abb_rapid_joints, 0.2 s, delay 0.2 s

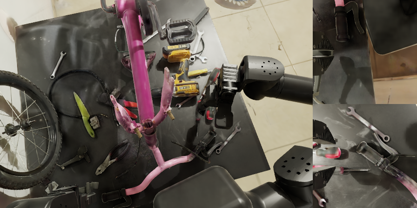R joints -42 -77 52 -130 8 -6 92, 297 -252 65, -10 1 -100, 52 85 -4, 46. L joints 7 149 -12 -154 -36 -16 -17, 204 274 76, 10 -10 -99, 31 95 -6, 10. Camera 150 44 971, 28 -13 -95, -42 -91 0
T_ROB_R: MoveAbsJ [-42.0,-77.5,52.0,-130.3,8.4,-6.5,92.4], vmax, fine, tool0;
T_ROB_R: g_MoveTo 46.3;
T_ROB_L: MoveAbsJ [7.4,149.3,-11.8,-153.7,-36.1,-15.6,-16.7], vmax, fine, tool0;
T_ROB_L: g_MoveTo 10.1;

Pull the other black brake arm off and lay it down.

T_ROB_R: MoveAbsJ [-37.1,-80.6,54.5,-129.7,13.0,-9.3,83.0], vmax, fine, tool0;
T_ROB_R: g_MoveTo 37.9;
T_ROB_L: MoveAbsJ [17.8,145.6,-12.5,-152.4,-41.3,-8.8,-20.6], vmax, fine, tool0;
T_ROB_L: g_MoveTo 0.0;
